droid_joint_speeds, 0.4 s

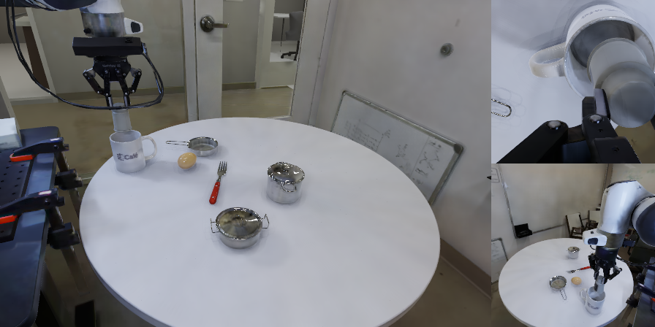R joints 39 8 -9 -157 4 164 -56, 344 195 187, 0 0 -100, -99 13 0, 31. Camera 321 -595 464, 39 76 -52, 90 -42 5

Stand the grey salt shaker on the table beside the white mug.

[0.03, 0.18, 0.06, 0.31, 0.02, -0.13, 0.07, 1.00]
